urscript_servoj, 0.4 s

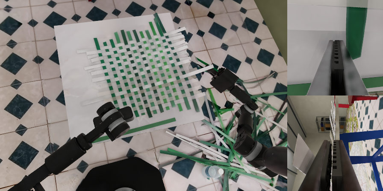R joints -84 76 143 -36 94 91 -40, 558 -540 2, 83 55 1, 1 0 -100, 2. L joints -104 -109 155 -80 -8 93 -72, 386 -42 15, 2 -17 -98, 6 -98 18, 0. Camera 190 33 969, 29 -21 -93, -26 -96 14
servoj([-1.4646, 1.3326, 2.4996, -0.6238, 1.6397, 1.5813, -0.6940]) # right
rq_move(248) # right
servoj([-1.8086, -1.9011, 2.7120, -1.3923, -0.1324, 1.6190, -1.2568]) # left
rq_move(255) # left

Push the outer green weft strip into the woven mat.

servoj([-1.4695, 1.3294, 2.5010, -0.6264, 1.6448, 1.5819, -0.6950]) # right
rq_move(255) # right
servoj([-1.8189, -1.9308, 2.7082, -1.3454, -0.1336, 1.6148, -1.2566]) # left
